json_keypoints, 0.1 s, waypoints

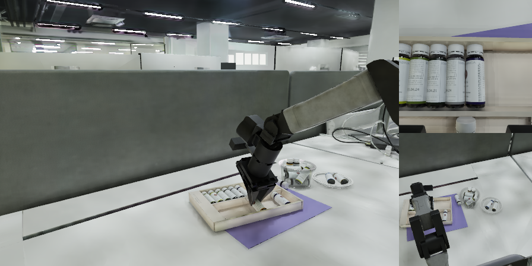R 582 12 30, 50 -13 -86, -23 -97 2, 20. Camera 138 518 377, 80 -57 -22, -58 -81 -1
{"arm": {"points": [521.9, 28.2, 132.8, 586.5, 31.6, 29.7, 577.1, -7.3, 30.4]}}

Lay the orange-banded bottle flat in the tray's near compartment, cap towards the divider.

{"arm": {"points": [519.3, 27.7, 125.7, 579.7, 20.8, 21.7, 575.0, 1.4, 22.2]}}
